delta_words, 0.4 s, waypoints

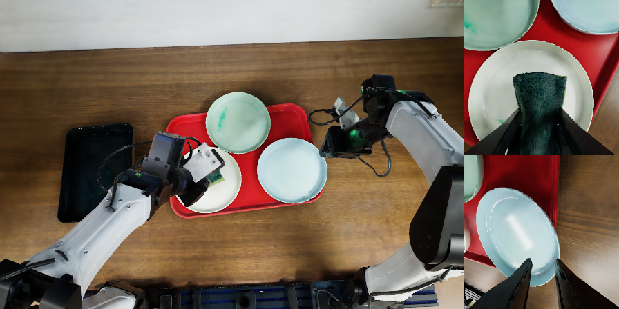R 236 701 279, -34 94 2, 93 34 10, 25. L -75 709 211, 42 86 30, 60 -2 -80, 33. Camera 790, -1 93 36, 100 1 0

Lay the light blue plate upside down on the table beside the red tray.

R right 17 down 23 near 18 tipnear 3 tipright 4 open 6 L right 0 tipaway 0 close 11
